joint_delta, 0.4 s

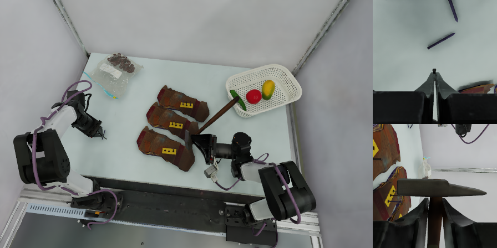R joints 21 89 20 58 -67 -99, 253 -53 162, 2 100 -8, 1 8 100, 20. L joints 16 92 57 -46 0 -45, 275 364 63, 16 4 -99, 87 -47 12, 1. Camera -91 -43 955, 46 3 -89, 10 -99 2

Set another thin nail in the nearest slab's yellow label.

R500500500500500500480 L245324414653341610499
